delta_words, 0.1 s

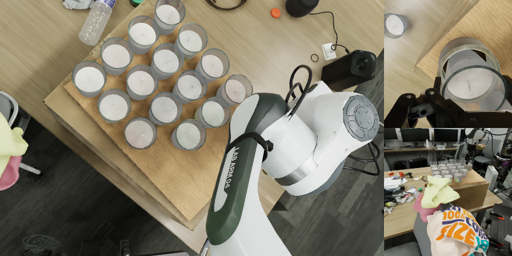R 368 781 110, 1 99 10, -100 0 2, 69. Camera 1114, 25 96 12, 97 -26 0

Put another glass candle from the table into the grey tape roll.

R right 0 tipaway 0 close 35
